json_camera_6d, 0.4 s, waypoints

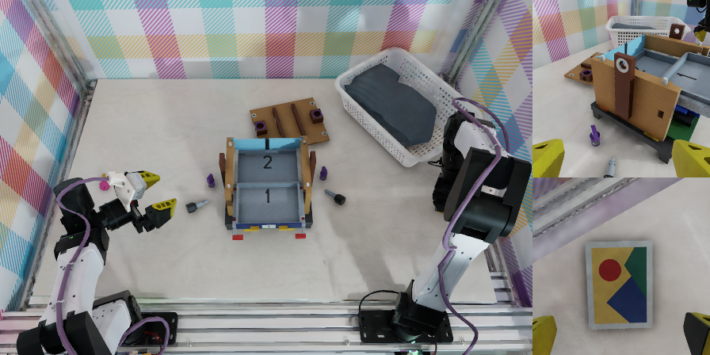R 474 47 1023, 30 61 73, -47 76 -45, 80. L -226 30 884, 78 -42 46, 61 68 -41, 69. Camera 967, -1 -50 -87
{"right": {"position": [0.474, 0.047, 1.023], "rotation": [0.830, 0.209, -0.517, -0.470, 0.761, -0.448], "gripper": 0.080}, "left": {"position": [-0.226, 0.030, 0.884], "rotation": [0.144, -0.604, -0.784, 0.608, 0.679, -0.412], "gripper": 0.069}}

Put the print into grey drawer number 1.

{"right": {"position": [0.484, 0.063, 1.042], "rotation": [0.830, 0.209, -0.517, -0.468, 0.766, -0.442], "gripper": 0.081}, "left": {"position": [-0.226, 0.029, 0.882], "rotation": [0.144, -0.603, -0.784, 0.607, 0.680, -0.411], "gripper": 0.069}}
